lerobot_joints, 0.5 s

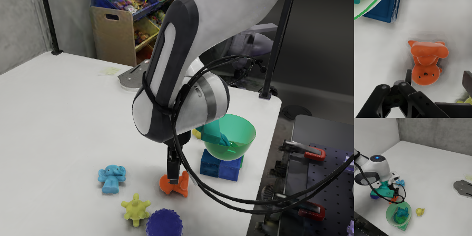R joints 35 37 -24 -135 53 161 -54, 467 23 74, 0 1 -100, -32 95 1, 72. Camera 259 519 640, 31 -75 -59, -93 -38 0
{"j1.pos": 35.4, "j2.pos": 36.6, "j3.pos": -24.5, "j4.pos": -134.6, "j5.pos": 53.2, "j6.pos": 161.4, "j7.pos": -53.8, "grip.pos": 82}

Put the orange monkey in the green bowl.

{"j1.pos": 34.3, "j2.pos": 37.3, "j3.pos": -24.0, "j4.pos": -134.1, "j5.pos": 53.2, "j6.pos": 161.9, "j7.pos": -53.9, "grip.pos": 82}
